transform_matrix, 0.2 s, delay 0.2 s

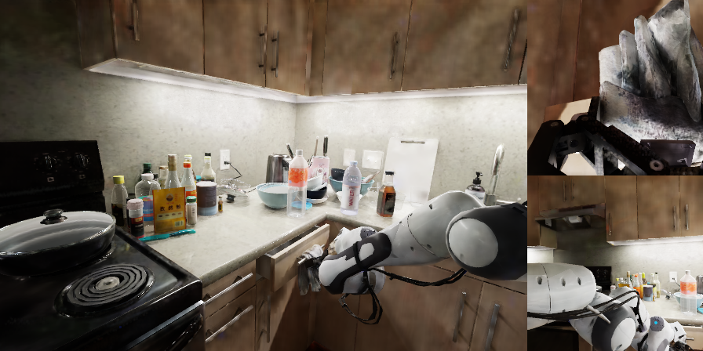R 825 -327 -122, 71 -24 -66, 33 95 0, 87. Camera 262 419 396, 76 -63 -18, -63 -77 3
matrix: -0.624 0.326 0.710 0.825 0.218 0.945 -0.243 -0.327 -0.751 0.004 -0.661 -0.122; gripper: 0.087

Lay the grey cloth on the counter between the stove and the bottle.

matrix: -0.626 0.327 0.707 0.825 0.216 0.945 -0.246 -0.327 -0.749 -0.001 -0.663 -0.120; gripper: 0.043
